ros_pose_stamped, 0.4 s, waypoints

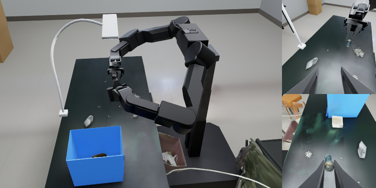R 437 16 200, 0 81 -58, 100 0 0, 17. L 458 217 283, 34 -84 -42, -92 -39 5, 41. Camera 432 1384 1056, -9 -82 -56, -99 11 0
right_pose: {position: {x: 0.4367, y: 0.0162, z: 0.1996}, orientation: {x: -0.630, y: -0.627, z: -0.324, w: 0.325}}
right_gripper: {position: 0.0171}
left_pose: {position: {x: 0.4582, y: 0.2169, z: 0.2828}, orientation: {x: 0.709, y: -0.453, z: 0.440, w: 0.314}}
left_gripper: {position: 0.0414}

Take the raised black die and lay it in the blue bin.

right_pose: {position: {x: 0.4356, y: 0.0080, z: 0.2249}, orientation: {x: -0.598, y: -0.591, z: -0.386, w: 0.379}}
right_gripper: {position: 0.0000}
left_pose: {position: {x: 0.4437, y: 0.1665, z: 0.2828}, orientation: {x: 0.640, y: -0.492, z: 0.454, w: 0.376}}
left_gripper: {position: 0.0419}
